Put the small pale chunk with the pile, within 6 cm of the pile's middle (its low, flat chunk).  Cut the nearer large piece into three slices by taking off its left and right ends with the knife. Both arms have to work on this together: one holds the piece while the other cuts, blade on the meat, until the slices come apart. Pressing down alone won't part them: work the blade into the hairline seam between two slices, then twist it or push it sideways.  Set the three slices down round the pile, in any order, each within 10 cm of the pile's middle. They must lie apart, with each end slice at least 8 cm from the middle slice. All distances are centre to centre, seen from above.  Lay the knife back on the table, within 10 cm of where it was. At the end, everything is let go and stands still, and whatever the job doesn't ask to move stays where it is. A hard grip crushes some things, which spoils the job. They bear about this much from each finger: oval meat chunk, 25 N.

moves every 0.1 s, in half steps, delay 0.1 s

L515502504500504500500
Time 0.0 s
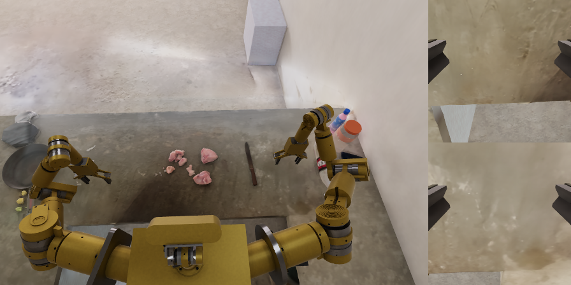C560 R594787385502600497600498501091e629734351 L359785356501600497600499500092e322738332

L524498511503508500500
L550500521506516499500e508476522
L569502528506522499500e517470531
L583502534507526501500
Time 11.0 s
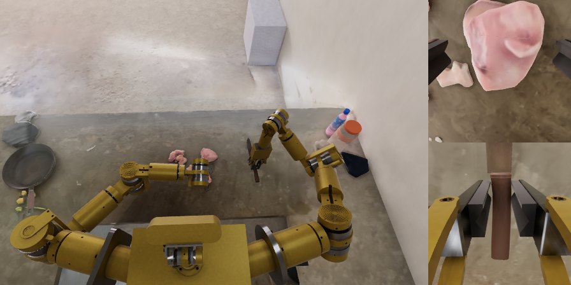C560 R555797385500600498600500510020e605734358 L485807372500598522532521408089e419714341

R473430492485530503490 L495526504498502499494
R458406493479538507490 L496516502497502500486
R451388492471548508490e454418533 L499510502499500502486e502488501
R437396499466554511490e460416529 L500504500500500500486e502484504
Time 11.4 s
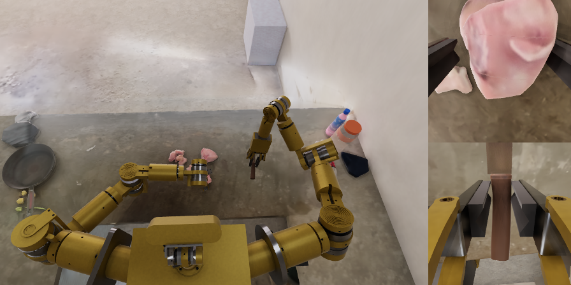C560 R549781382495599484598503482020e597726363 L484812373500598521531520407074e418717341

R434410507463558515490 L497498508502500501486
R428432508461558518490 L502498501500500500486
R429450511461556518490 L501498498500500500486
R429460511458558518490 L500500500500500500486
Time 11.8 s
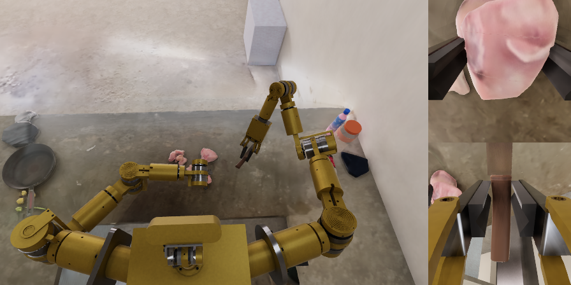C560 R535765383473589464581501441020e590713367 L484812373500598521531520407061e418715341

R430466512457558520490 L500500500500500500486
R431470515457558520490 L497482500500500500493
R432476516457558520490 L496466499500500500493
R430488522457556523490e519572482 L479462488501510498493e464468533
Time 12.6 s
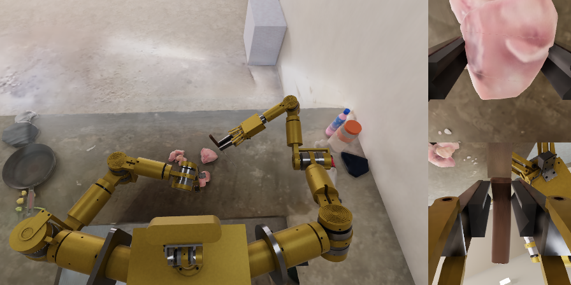C560 R504756395416546469513462408020e590734360 L476804365504598521513520403060e405711350

R431548540456552524490 L421502449500540500490
R432554539455554526490 L435516463500528500490
R429556539454554527490 L450530476500518500490
R434554533458546525490 L467538487499510502490
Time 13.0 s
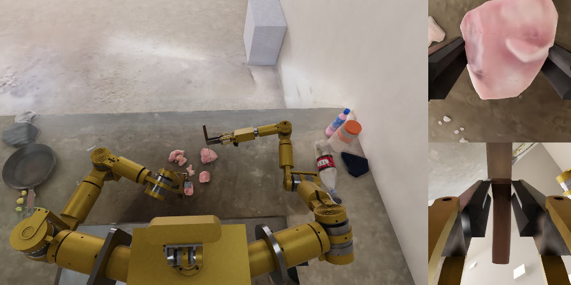C560 R489763406403522496488434426020e584756344 L462805356510598520489521403060e388714355

R438546528463542522490 L478540496
R446534498472530516490 L488524499
R453524466481518511490 L496508499e495518496
R465516447491508505490 Le498516496
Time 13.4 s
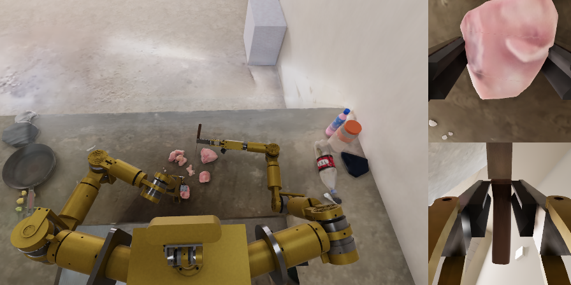C560 R477771410402510519481417448020e573769325 L458811355509598519486520403060e384718355

R474510439
R482508445
R484504455
R491504475
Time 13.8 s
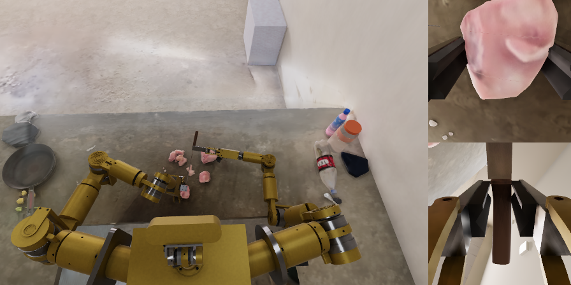C560 R473772400403509522481416450020e568773313 L458812355510598519487520403060e384720355

R497502490
hold
hold
hold
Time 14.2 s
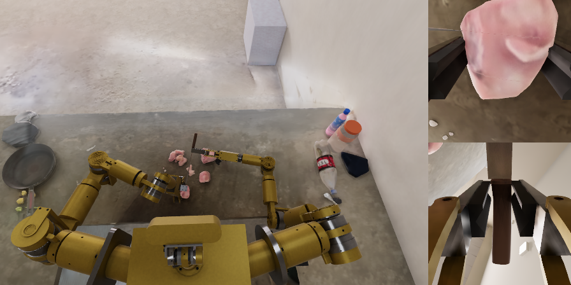C560 R472773398403509522481415450020e568774309 L458812355510598519486520403059e384720355

R502508494500504500490
R507514488501510498490
R505520481501508498490
R500522480
R497524478
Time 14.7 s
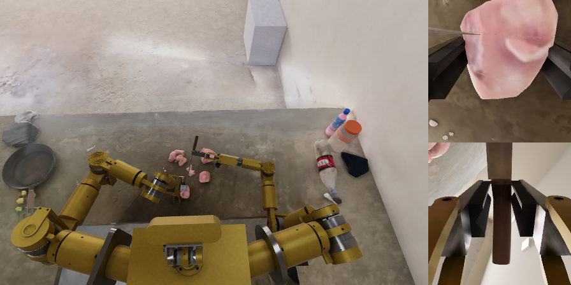C560 R473776395404510526478416450020e567776303 L458812355510598519486520403059e384720355

R495526474
R495522474496504495490
R495518474496508489490
R496508482497514478490
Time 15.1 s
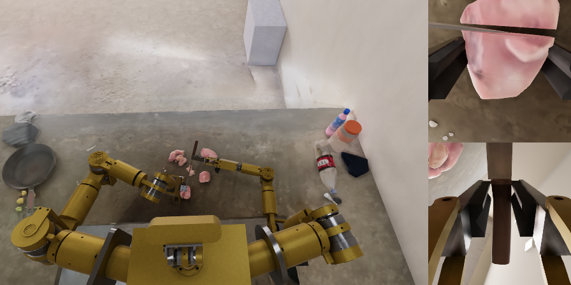C560 R472780391405513529474416452020e566776297 L458812355509598518485520403059e384720355

R500502490494518468490e473494459
R502492494494520468490
R501492498494520468490
R511484499498512483490
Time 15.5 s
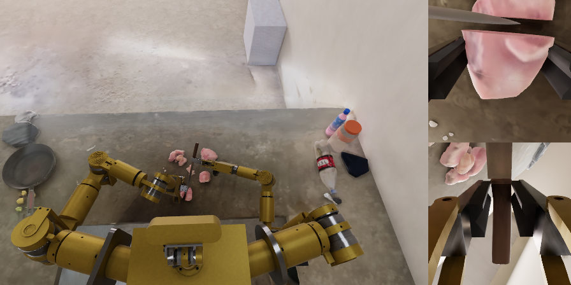C560 R473783389416536540449423461020e559774289 L458812355509598518486520403059e384720355

R518478496
R523488520503496510490
R514486541505488519490
R513480568506482528490e536510594
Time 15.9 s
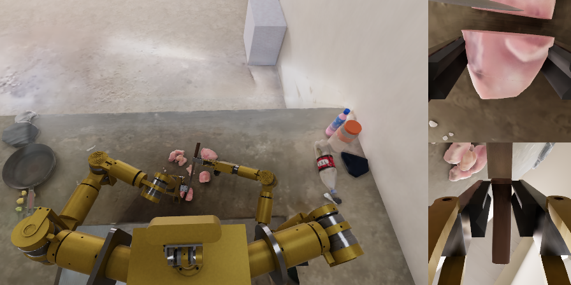C560 R475779390415535540450423461020e553771290 L458812355509598518486520403059e384720355

R512472585507480533490e541500620
R492474582505484529490
R472480572504486524490
R452488529503492512490
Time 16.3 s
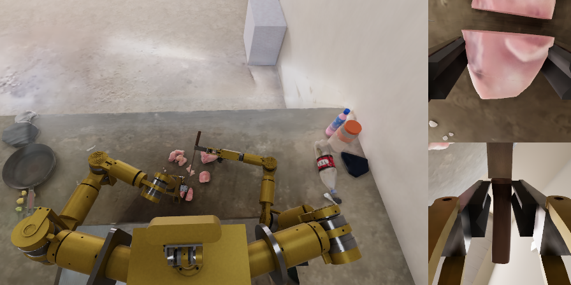C560 R475775405405513529474416452020e559771309 L458812355509598518486520403059e384720355

R445498493
R456504459499496502490e500510470
R474506442e516520459
R488516447501496498490
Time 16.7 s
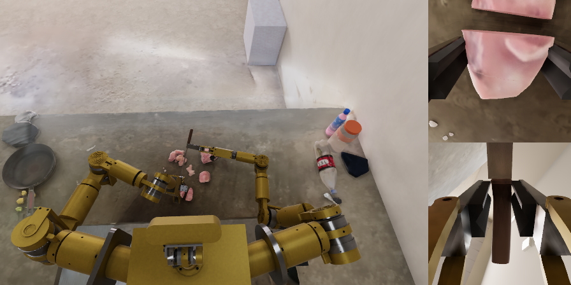C560 R466774403404509526479416451020e557769311 L458812355509598518486520403059e384720355

R489512456
R496506476
R499502492e510506497
Re512504504
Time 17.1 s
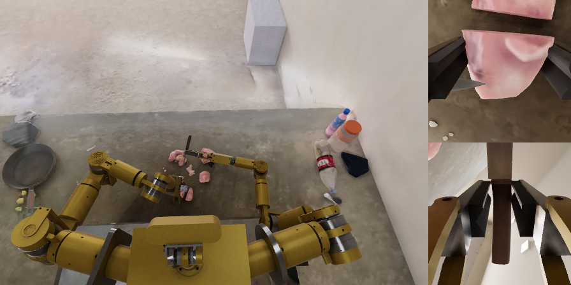C560 R464775396404509525479416450020e558772306 L458812355509598518486520403059e384720355

hold
hold
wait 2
R501506496
R501512493498498499490
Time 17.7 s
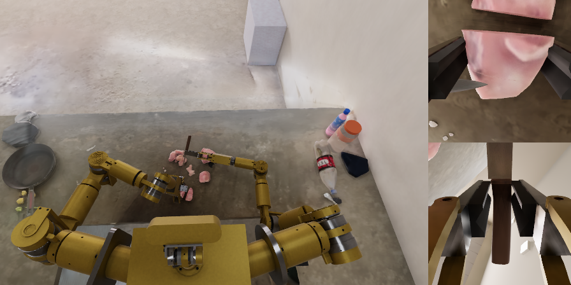C560 R464776396404509525479416450020e560772305 L458812355509598518486520403059e384720355

R499522484
R497526480e523512483
R494524478499504494490e522514472
R494524478498506486490
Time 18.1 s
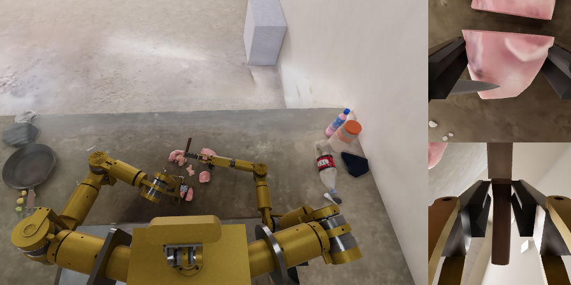C560 R464778394404510525479415451020e561774303 L458812355509598518486519403059e384720355

R494512485498512476490
R492500494499518469490
R491494495501518466490
R489488494502516468490
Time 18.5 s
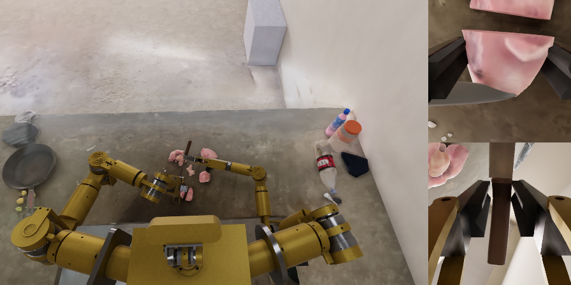C560 R463781392411529535458419460021e558773295 L458812355509598518486519403059e384720355

R481486498502510481490e406450465
R473486499499506494479
R484492501500502500479
R494494501500500500479
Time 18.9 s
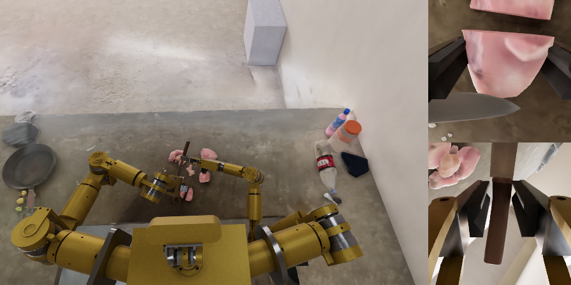C560 R460781391418540541445425463022e545767289 L458812355509598518486519403059e384720355

hold
hold
hold
hold
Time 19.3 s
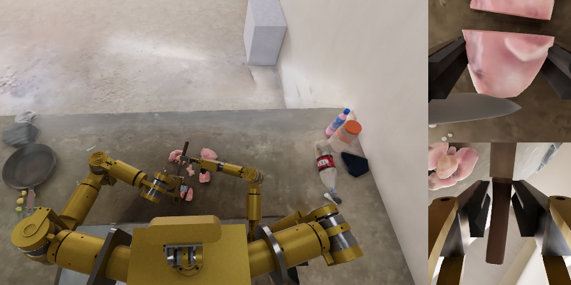C560 R459781391418541540445425463021e544766289 L458812355509598518486519403059e384720355

R502494507502496507490
R506490515504494511490
R516488532504492518490
R518478542505490526490
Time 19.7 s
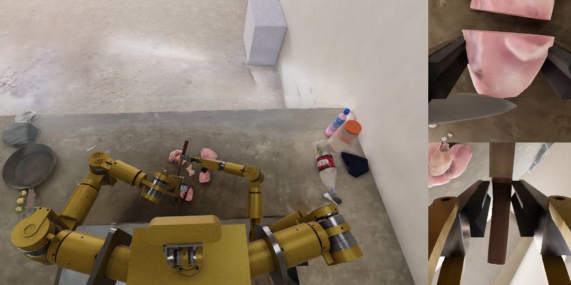C560 R459779392414534538451422459020e547768292 L458812355510598518486519403058e384720355

R523486523505484529490
R521498499504478531490
R518506493502484524490
R512508494500490513490e545514527
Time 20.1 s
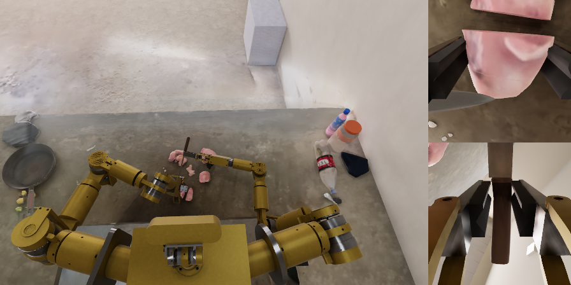C560 R463777395405513527475417451020e556772302 L458812355510598518486519403058e384720355

R506504495499494507490e533510516
R504506498
hold
hold
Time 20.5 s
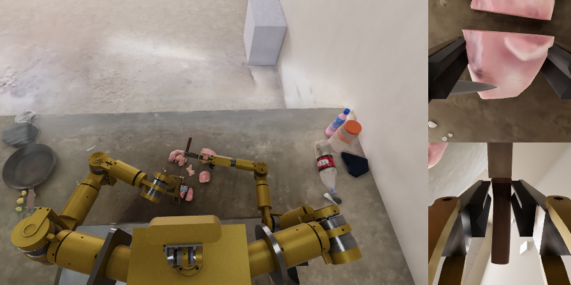C560 R464777395403509524480416450020e561773305 L458812355510598518486519403058e384720355

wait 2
R495502504498494499490
R489504507497488500490
R483500515497484500490
R478500518496480499490
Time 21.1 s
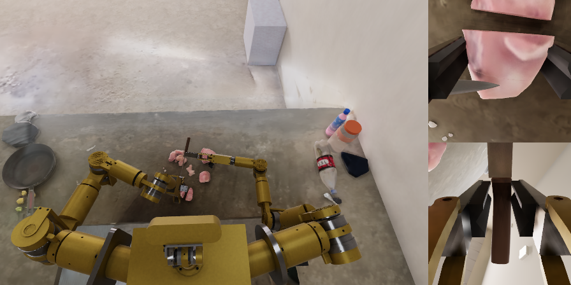C560 R463778395402509518484414451020e562771311 L458812355510598518486519403058e384720355

R481498518497482500490
R487496517499486502490
R493496509499494502490e510484536
R498496506
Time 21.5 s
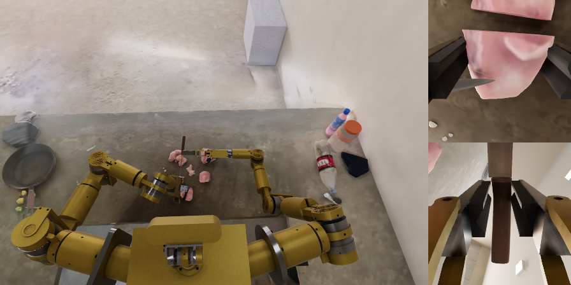C560 R459778398401508506490413451020e563766325 L458812355510598518486520403058e384720355

hold
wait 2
R504504498
R508506496
R505508496
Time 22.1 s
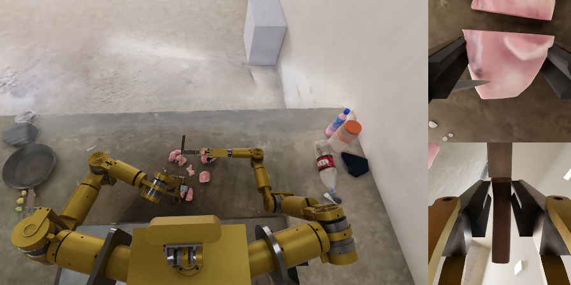C560 R459778398400508506490413451019e564765326 L458812355510598518486520403058e384720355

R501508496
R498506496
hold
hold
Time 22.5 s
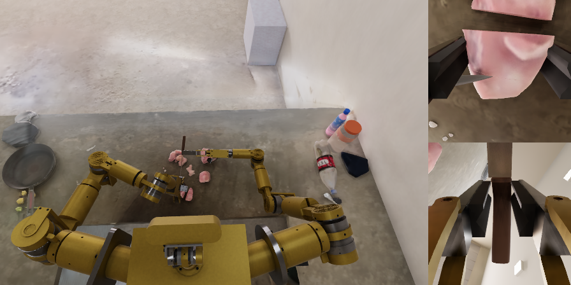C560 R460779398401508506490414451019e564766325 L458812355510598518486520403058e384720355

hold
R502500494501502498490
R503502487504504498490
R502510478504504498490
R501514473503504500490
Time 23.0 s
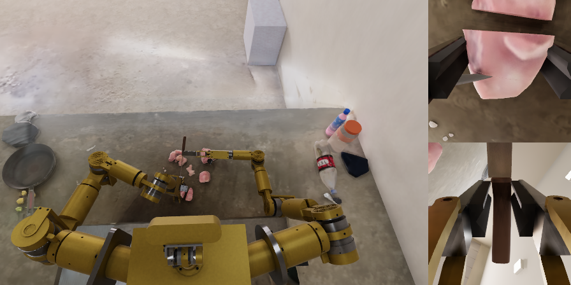C560 R460779396401509508488415449019e564768322 L458812355510598518486520403058e384720355

R497512478502508491490
R495508484500512480490
R494504488498516473490
R494498495498518470490
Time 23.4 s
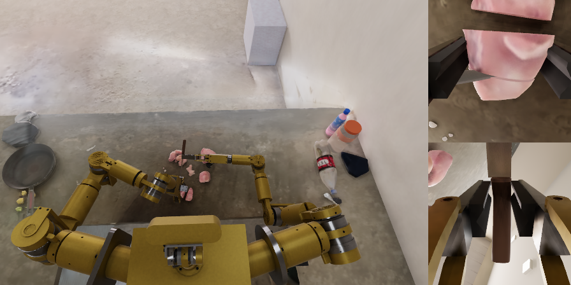C560 R460782393403519516476416451019e563771312 L458812355510598518486520403057e384720355

R491494495499518472490
R491492498499516472490
R486492499501510483490e402460467
R472478504498506499493
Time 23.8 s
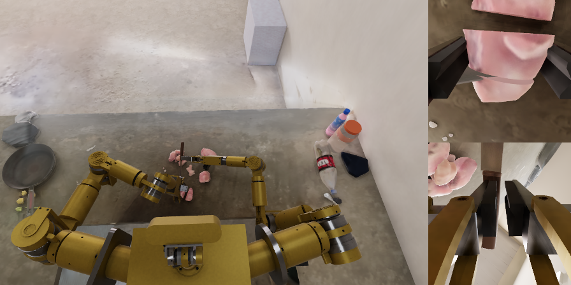C560 R458783392412540526452424456004e554769305 L458812355510598518486520403057e384720355

R483492499
R494498501
hold
hold
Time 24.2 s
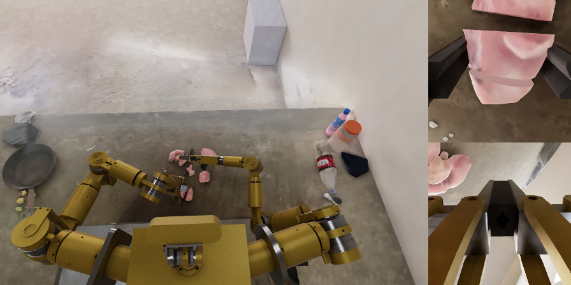C560 R456782392413541527451423458000e548767304 L458812355510598518486520403057e384720355

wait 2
R504500501503494492514
R512498501507490488506
R521494506514482475506 L500482500
R528496506519474466500e490464575 L498466499
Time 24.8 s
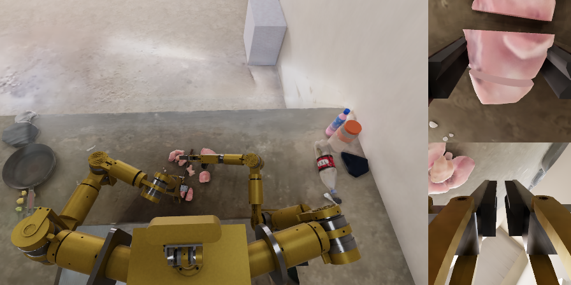C560 R458782392415546524448429453006e549765309 L458811355509598518486519403057e384719355

R533488513523468460506e484450589 L498440506
R530482510523466460506 L496420512
R532482514526464457509 L478434548498500499490e471472511
R535486514526466457506 L457460578497498500490e450486509
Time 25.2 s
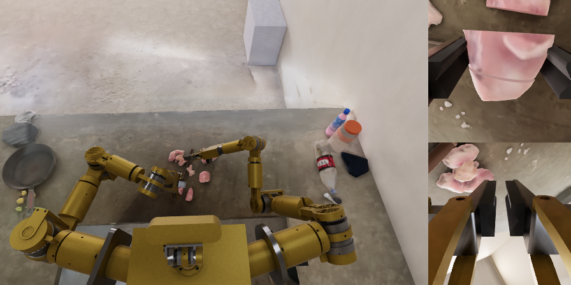C560 R464782392427568513445454430010e548756326 L456799357509598518486519403057e382713357

R535484514527466455508e489428567 L439486595495494504490
R536486513525464454506e483424558 L435498604495496504490
R527484511525464458508 L432500607493496502490
R527488514526462460506 L431502606493496502490
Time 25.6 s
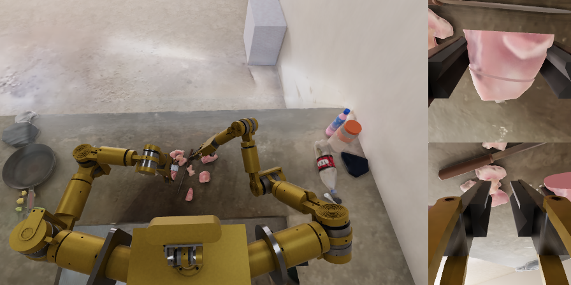C560 R472781393451586510456485411019e547742339 L444796376507599514485514402056e372710358

R523494516527458462508 L431502606495494504490
R519500515526458467506 L432502604495496504490
R512504517525456471508e506460525 L448524594495496504490
R508508519525452474506e510466523 L460548581496496502490
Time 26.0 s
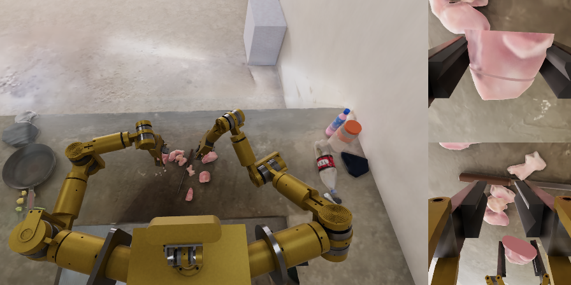C560 R476782395471595515487512402028e546731346 L431798398505599509486510401056e367709358

R508514526526450477507 L486562545e528534494
R499520524523448480505 L503568515
R494524524521446483507 L508556499
R489526524520444487505 L502540497
